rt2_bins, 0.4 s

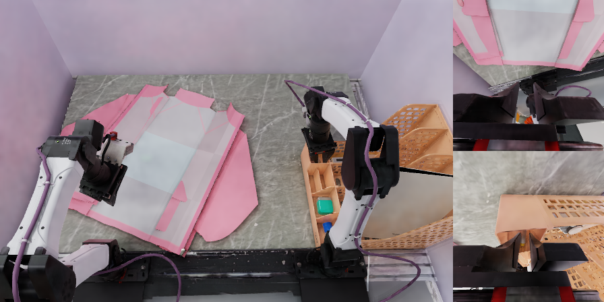R 313 -318 64, -1 -19 -98, 11 -98 19, 21. L 152 304 155, 14 -6 -99, -34 -94 1, 34. Camera -177 8 937, 52 -3 -86, -2 -100 2

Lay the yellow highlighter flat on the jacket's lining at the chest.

0 128 128 128 128 128 128 255 128 128 128 128 128 128 157
